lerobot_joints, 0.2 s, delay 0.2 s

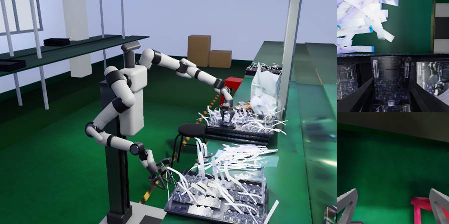R joints 48 28 16 -137 6 36 -3, 379 -306 -52, 75 -12 -65, 3 -98 21, 89. L joints -57 44 -55 -71 7 8 -69, 577 223 133, 2 -36 -93, -100 0 -2, 40. Torso joints 695. Base. Camera 874 -1573 846, -34 88 -34, 93 36 0
{"right_j1.pos": 48.1, "right_j2.pos": 28.2, "right_j3.pos": 15.8, "right_j4.pos": -136.9, "right_j5.pos": 5.6, "right_j6.pos": 36.1, "right_j7.pos": -3.1, "right_grip.pos": 99, "left_j1.pos": -56.9, "left_j2.pos": 44.4, "left_j3.pos": -55.4, "left_j4.pos": -71.5, "left_j5.pos": 7.2, "left_j6.pos": 7.6, "left_j7.pos": -69.3, "left_grip.pos": 44, "t1.pos": 695.4, "forward.pos": 0.0, "left.pos": 0.0, "turn_left.pos": 0.0}

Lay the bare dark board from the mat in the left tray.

{"right_j1.pos": 48.1, "right_j2.pos": 28.2, "right_j3.pos": 15.8, "right_j4.pos": -136.9, "right_j5.pos": 5.6, "right_j6.pos": 36.1, "right_j7.pos": -3.1, "right_grip.pos": 99, "left_j1.pos": -52.6, "left_j2.pos": 43.1, "left_j3.pos": -51.2, "left_j4.pos": -67.7, "left_j5.pos": 4.3, "left_j6.pos": 4.2, "left_j7.pos": -70.2, "left_grip.pos": 38, "t1.pos": 695.4, "forward.pos": 0.0, "left.pos": 0.0, "turn_left.pos": 0.0}
